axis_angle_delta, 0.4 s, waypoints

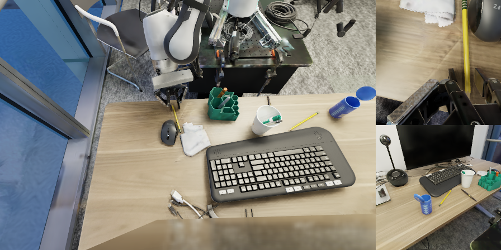R 563 -320 21, 40 14 -91, 30 -95 -2, 31. Camera 958 -261 651, -44 0 -90, -2 100 1

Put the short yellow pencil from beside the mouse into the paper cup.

position: 0.4 -0.5 -0.8; rotation: -1.00 -0.08 0.02 0.7; gripper: 3.1
